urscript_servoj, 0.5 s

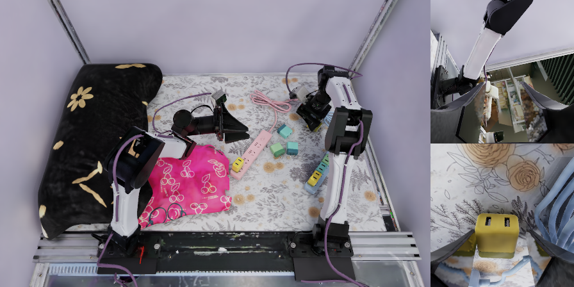R joints -8 144 127 -69 -8 -60, 477 -374 19, 8 13 -99, 79 -61 -2, 58. L joints -31 116 58 79 57 -105, 293 -64 246, -1 -98 18, -7 18 98, 43. Camera -178 19 964, 51 1 -86, 0 -100 -1
servoj([-0.1367, 2.5208, 2.2091, -1.2098, -0.1386, -1.0435]) # right
rq_move(86) # right
servoj([-0.5476, 2.0330, 1.0196, 1.3804, 0.9899, -1.8346]) # left
rq_move(128) # left

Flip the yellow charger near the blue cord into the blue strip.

servoj([-0.1349, 2.5110, 2.2068, -1.2174, -0.1378, -1.0418]) # right
rq_move(92) # right
servoj([-0.5524, 2.0251, 1.0132, 1.3688, 0.9598, -1.8094]) # left
rq_move(119) # left
